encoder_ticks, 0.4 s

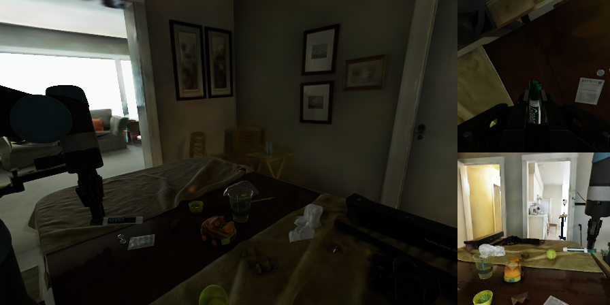R joints -166 -123 145 -111 -102 -143, 199 134 196, 3 -21 -98, 39 90 -18, 13. Camera 121 -455 477, 63 73 -26, 75 -66 -2
157,645,3701,785,888,416,13

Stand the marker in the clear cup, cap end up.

148,667,3685,777,911,443,0
